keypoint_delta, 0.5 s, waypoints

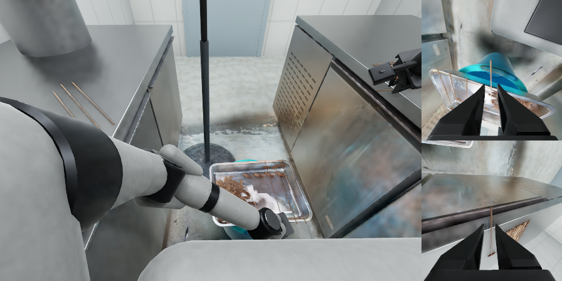R 530 277 487, 21 87 45, -9 -44 90, 21. L 207 686 231, 16 97 19, -94 20 -27, 23. Base. Camera 1094, 0 71 70, 100 0 0

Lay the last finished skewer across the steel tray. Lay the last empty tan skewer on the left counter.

R498523510501502494500498503 L506529495496501498505499501 B500500500
